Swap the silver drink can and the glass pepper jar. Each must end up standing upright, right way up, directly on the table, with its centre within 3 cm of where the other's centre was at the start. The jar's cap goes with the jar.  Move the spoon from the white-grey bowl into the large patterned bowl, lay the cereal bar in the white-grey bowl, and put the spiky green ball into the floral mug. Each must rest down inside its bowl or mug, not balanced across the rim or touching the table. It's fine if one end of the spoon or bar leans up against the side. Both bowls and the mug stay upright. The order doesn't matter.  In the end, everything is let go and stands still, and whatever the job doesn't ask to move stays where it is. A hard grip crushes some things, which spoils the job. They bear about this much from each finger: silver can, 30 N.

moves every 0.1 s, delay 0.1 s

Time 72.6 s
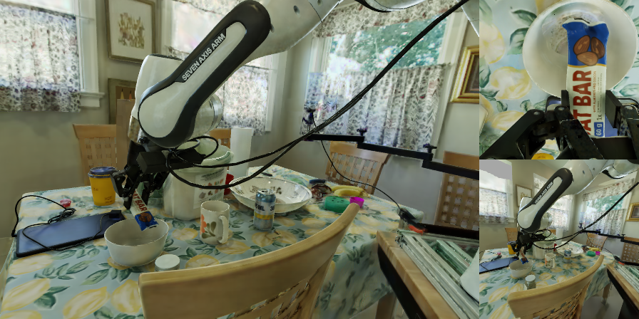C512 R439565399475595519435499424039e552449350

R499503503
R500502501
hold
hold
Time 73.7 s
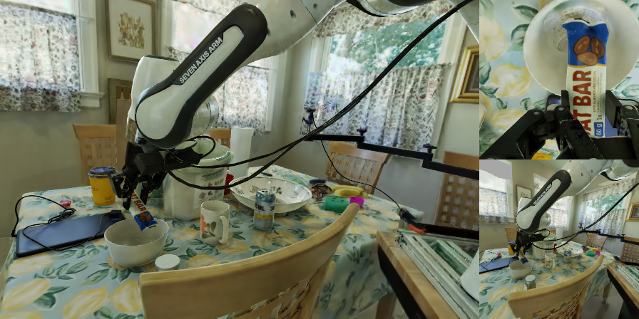C512 R438566399477595519436500424039e551451350

R499537499
R497541500
R495540502
R493534503501501503490
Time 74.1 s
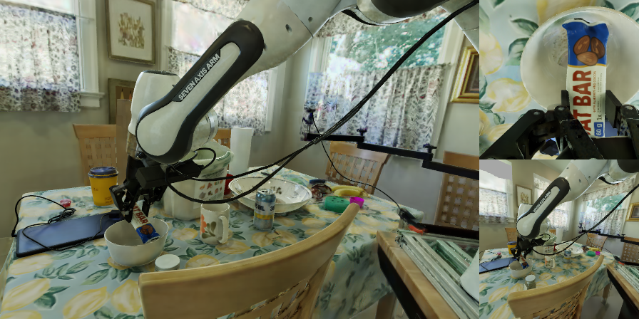C512 R440576398479596519436501424039e549455351

R492528503501501503490
R492521502501500503490
R492517501501500503490
R493511501501500503490
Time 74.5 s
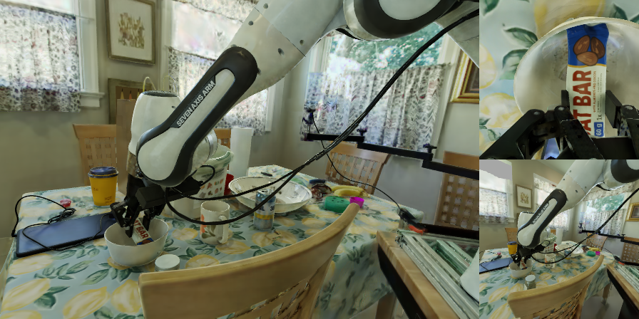C512 R440584399479596520435502424039e546460351

R493506501500500503490
R494502502500500503490
R495501502500500503490
R495500502
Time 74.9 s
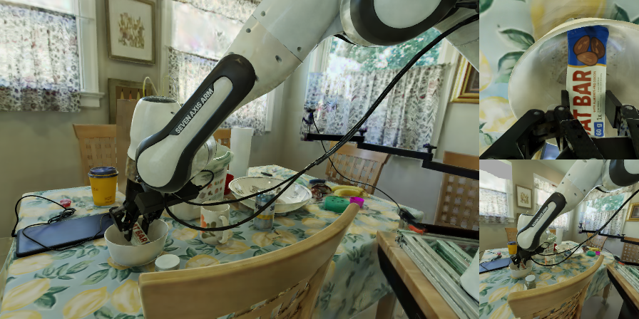C512 R439585399479596520435501424039e546462351

R495501501
R496501500
R498501500
hold
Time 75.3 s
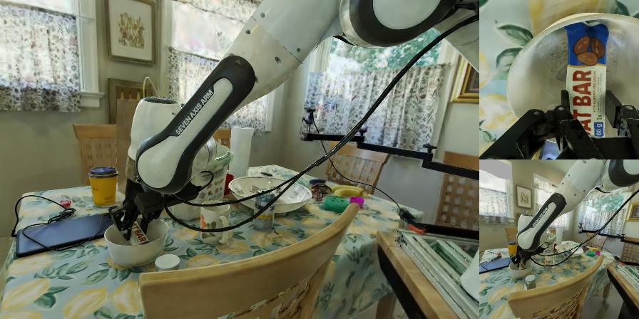C512 R438585399477595520435501424039e546462351

hold
hold
hold
hold
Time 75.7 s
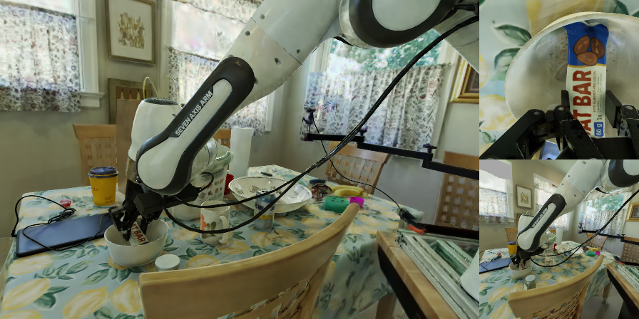C512 R438586399477595520435500424039e546462351

R500500500500499500515
R500500500500500500515
R500500500500500500515
R500500500500500500509
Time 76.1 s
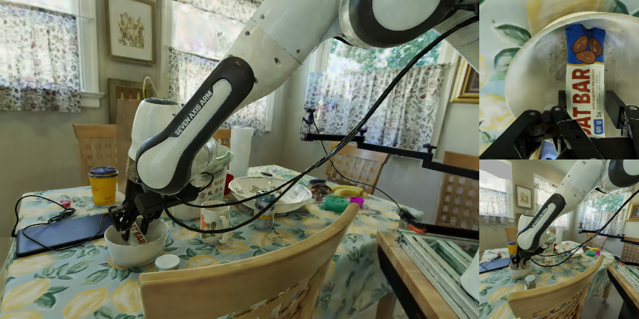C512 R438585399476595520435500424054e546462351

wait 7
R503494499
R504488497
R509470493
R514452490499500498500
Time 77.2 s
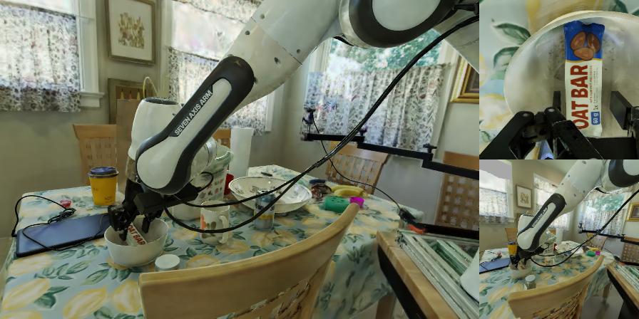C512 R437584399476595520435499424054e546460351

R522430484495500492534
R532415480490500485534
R536412480488500483531
R535415482488500483522
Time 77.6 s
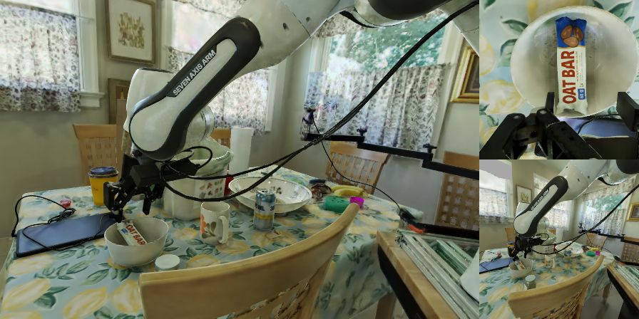C512 R440566395484598513435499424075e551451351

R528436488491500488512
R520457492495500493500
R514480495497500496500
R511495496498500497500
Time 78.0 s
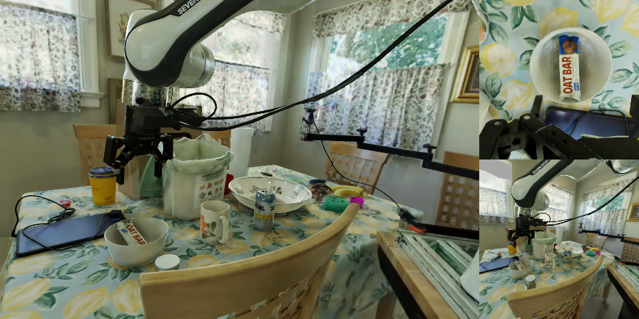C512 R445548392491599507435499424088e557442351

R510500497499500497500
R510500498
R509500498
R509500499
